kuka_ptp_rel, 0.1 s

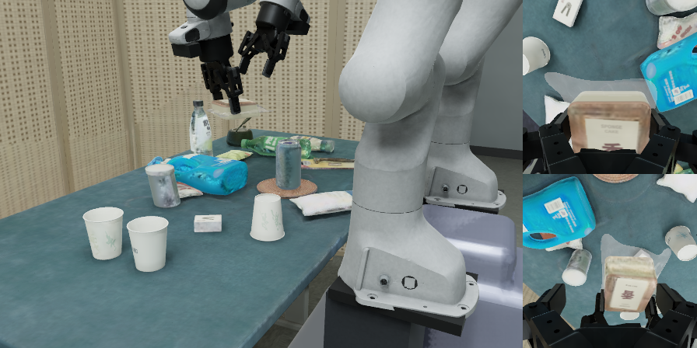R joints -3 -27 24 -147 43 132 60, 408 -16 310, 15 42 -90, -94 35 0, 85. L joints -3 -12 -14 -140 -18 125 -112, 419 84 244, -9 -19 -98, 88 -47 1, 67. Camera -196 990 428, 48 -83 -30, -86 -50 0

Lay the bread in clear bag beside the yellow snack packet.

R: PTP_REL {A1 -0.10, A2 0.19, A3 0.23, A4 0.21, A5 -0.16, A6 -0.03, A7 0.49}
R: GRIP(84.9)
L: PTP_REL {A1 -0.05, A2 0.21, A3 -0.18, A4 0.28, A5 -0.01, A6 0.04, A7 -0.69}
L: GRIP(67.3)
